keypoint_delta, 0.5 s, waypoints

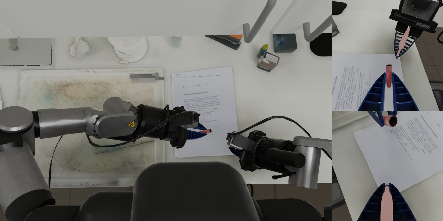R 216 1055 74, -45 87 19, 39 0 92, 8. L 110 1009 117, 85 52 -10, -1 -17 -99, 12. Camera 1120, 0 98 18, 100 0 0

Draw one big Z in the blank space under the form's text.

R486490547464467539458465523 L500500500500502512500498488
